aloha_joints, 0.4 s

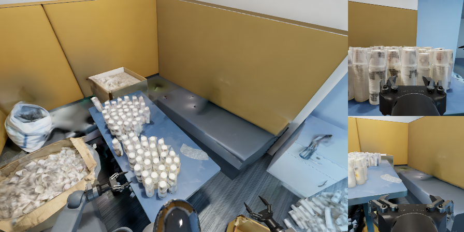R joints -94 71 101 117 29 -27 -76, 300 -439 434, 88 40 -26, 42 -91 2, 103. L joints 114 -34 -73 -106 -60 -6 61, 364 314 406, 59 -80 -14, -81 -59 0, 71. Camera -59 21 1431, 70 4 -71, 9 -100 4
[1.982, -0.591, -1.274, -1.845, -1.049, -0.098, 1.063, 0.69, -1.645, 1.233, 1.759, 2.045, 0.499, -0.474, -1.318, 1.00]

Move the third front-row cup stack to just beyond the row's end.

[1.967, -0.570, -1.242, -1.860, -1.048, -0.098, 1.023, 0.70, -1.645, 1.233, 1.759, 2.045, 0.499, -0.474, -1.318, 1.00]
